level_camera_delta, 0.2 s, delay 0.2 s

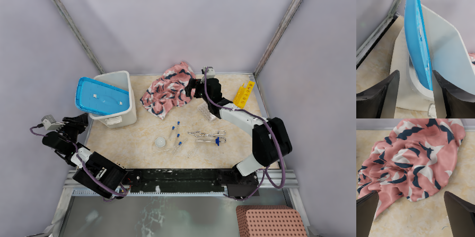R 65 645 550, -37 29 88, 91 30 28, 89. L -509 640 373, -19 3 98, 81 -56 18, 44. Camera 859, -3 87 48, 100 3 0

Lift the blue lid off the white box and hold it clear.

R500500500 L502497501502503501501
